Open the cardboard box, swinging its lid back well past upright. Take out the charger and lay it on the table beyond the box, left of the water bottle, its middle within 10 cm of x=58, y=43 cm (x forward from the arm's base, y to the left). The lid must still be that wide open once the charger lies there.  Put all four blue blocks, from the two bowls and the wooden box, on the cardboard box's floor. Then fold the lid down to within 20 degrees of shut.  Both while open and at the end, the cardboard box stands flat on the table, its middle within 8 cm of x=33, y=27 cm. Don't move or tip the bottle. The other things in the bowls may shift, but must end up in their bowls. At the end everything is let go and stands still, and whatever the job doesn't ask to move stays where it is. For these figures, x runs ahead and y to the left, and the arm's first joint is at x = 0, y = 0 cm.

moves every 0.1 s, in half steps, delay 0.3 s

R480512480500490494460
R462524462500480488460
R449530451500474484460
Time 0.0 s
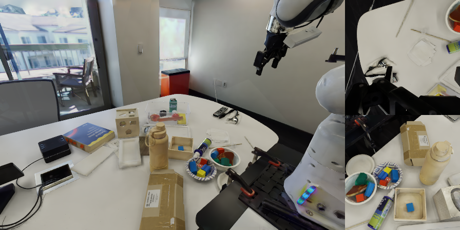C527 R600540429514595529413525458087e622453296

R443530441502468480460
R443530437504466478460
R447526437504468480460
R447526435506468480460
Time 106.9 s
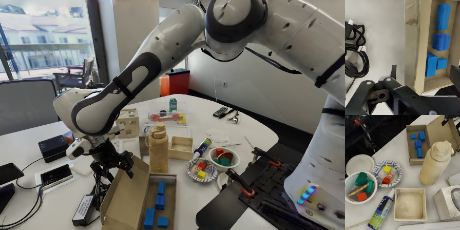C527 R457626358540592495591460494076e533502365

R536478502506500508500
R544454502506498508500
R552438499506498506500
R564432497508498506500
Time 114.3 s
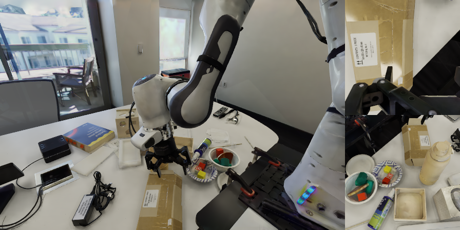C527 R502616355524597498597476493087e563463366

hold
hold
hold
hold
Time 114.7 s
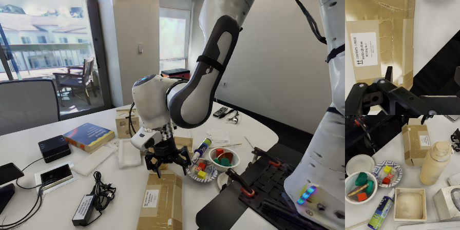C527 R502616354524597497597476493087e563463367

hold
hold
hold
hold
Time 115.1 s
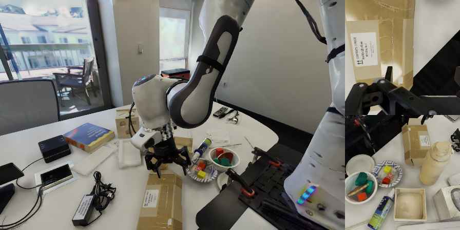C527 R502616354524597497597476493087e563463367

done
